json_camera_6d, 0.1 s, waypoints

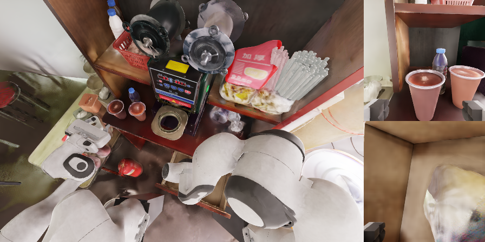R 125 333 844, 71 36 60, -69 24 68, 78. L -418 8 749, 41 -69 59, 91 38 -18, 77. Camera 991, 0 -42 -91
{"right": {"position": [0.125, 0.333, 0.844], "rotation": [-0.101, 0.900, -0.425, -0.692, 0.243, 0.679], "gripper": 0.078}, "left": {"position": [-0.418, 0.008, 0.749], "rotation": [0.105, -0.611, -0.785, 0.906, 0.383, -0.177], "gripper": 0.077}}

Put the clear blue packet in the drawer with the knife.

{"right": {"position": [0.112, 0.326, 0.833], "rotation": [-0.102, 0.899, -0.425, -0.696, 0.241, 0.676], "gripper": 0.078}, "left": {"position": [-0.418, 0.008, 0.749], "rotation": [0.108, -0.611, -0.785, 0.907, 0.384, -0.175], "gripper": 0.078}}
